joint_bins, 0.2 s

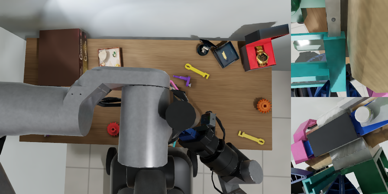R joints 27 -24 13 -119 -139 46 -96, 263 -47 291, 60 75 27, -23 49 -84, 0. L joints -106 44 -70 -110 107 73 -75, 272 -66 325, -5 -26 -96, 96 -26 2, 17. Camera 292 5 858, 6 4 -100, 1 -100 -4

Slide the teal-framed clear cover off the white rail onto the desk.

128 128 128 128 128 128 128 0 128 128 128 128 128 128 128 9
